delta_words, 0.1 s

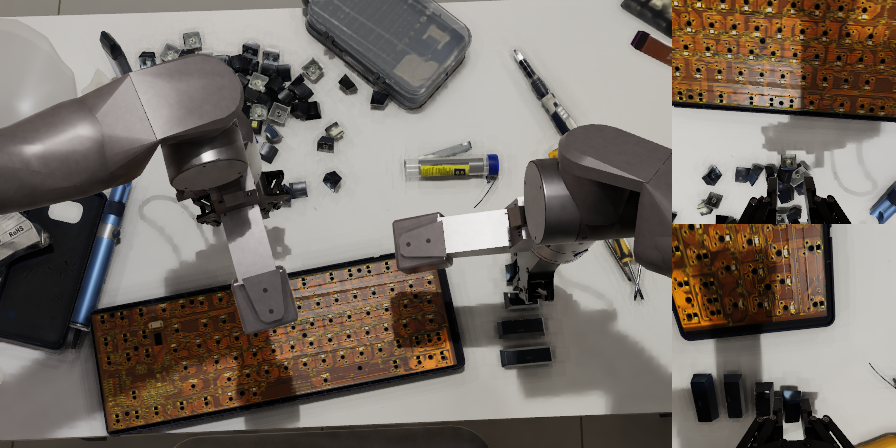R 188 1064 239, -2 100 -1, -5 1 100, 16. L -88 1027 288, 3 100 0, -96 3 -29, 24. Camera 1084, 0 97 26, 100 0 0

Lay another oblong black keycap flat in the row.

R right 1 down 7 near 1 tipaway 0 close 14 L away 1 tipaway 0 close 1
